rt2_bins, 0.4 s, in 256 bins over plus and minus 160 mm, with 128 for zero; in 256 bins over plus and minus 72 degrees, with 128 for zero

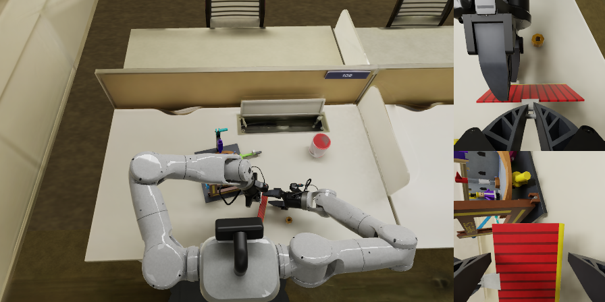R 300 -167 74, 26 87 -43, -13 -41 -90, 86. L 287 -118 131, -12 -41 -90, -96 28 0, 16. Camera -106 45 1272, 48 -3 -87, -4 -100 1

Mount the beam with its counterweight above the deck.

0 119 104 137 126 125 132 8 134 141 155 137 123 111 255
